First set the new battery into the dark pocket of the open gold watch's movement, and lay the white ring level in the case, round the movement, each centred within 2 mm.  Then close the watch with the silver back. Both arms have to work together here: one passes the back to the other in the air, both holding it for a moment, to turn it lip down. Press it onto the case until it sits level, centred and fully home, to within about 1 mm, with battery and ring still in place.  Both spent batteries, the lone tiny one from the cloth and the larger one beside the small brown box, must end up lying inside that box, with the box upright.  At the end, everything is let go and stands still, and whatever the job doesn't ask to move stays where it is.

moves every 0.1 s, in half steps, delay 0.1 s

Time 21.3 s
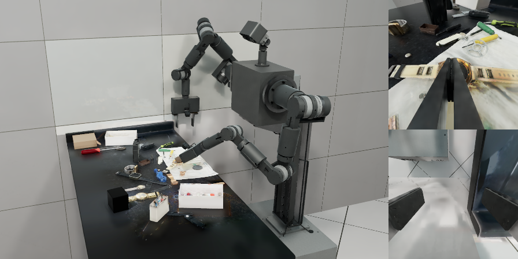C520 R486695799497600499407497464086e517564771 L480698687428557540549500587000e587688628

L496500499
L497500497
L500500496e504502506
L501500496e505502508
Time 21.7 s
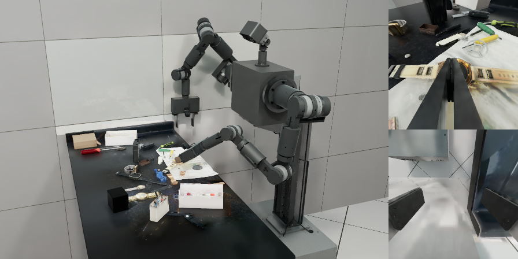C520 R486695799497600499407497464086e517564771 L480698687428557540549500587000e587688629

L504500500
L504500501
hold
L501500503
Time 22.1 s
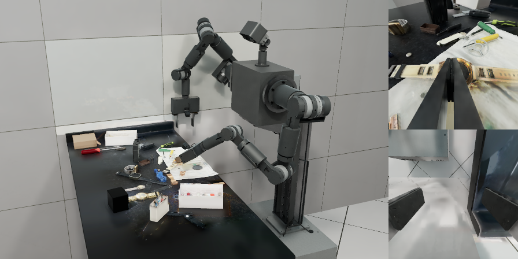C520 R486695799497600499407497464086e517564771 L480698687428557540549500587000e587688629

hold
L498500499
L498502499
L498504499
hold
